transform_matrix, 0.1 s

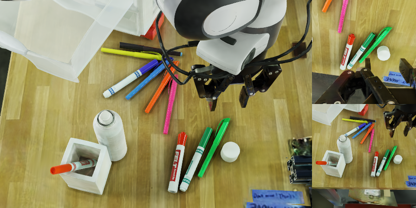R 635 -253 138, -14 -10 -98, 74 -67 -4, 45. Camera 315 -365 810, 32 27 -91, 65 -76 0
matrix: 0.658 0.740 -0.143 0.635 0.734 -0.672 -0.098 -0.253 -0.168 -0.041 -0.985 0.138; gripper: 0.045

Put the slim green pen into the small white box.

matrix: 0.908 0.366 -0.205 0.660 0.361 -0.930 -0.065 -0.263 -0.214 -0.015 -0.977 0.102; gripper: 0.044
